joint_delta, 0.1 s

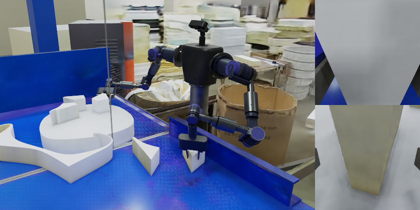R joints 87 -58 -33 -64 91 100 -92, 459 -620 152, 54 77 -34, 82 -57 0, 90. L joints 67 52 -66 -102 -68 105 89, 346 407 81, -28 -24 -93, -66 75 0, 55. Camera 1325 1482 931, -52 -78 -34, -83 56 0

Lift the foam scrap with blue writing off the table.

R465525533524519535477499 L500500500500500500500459
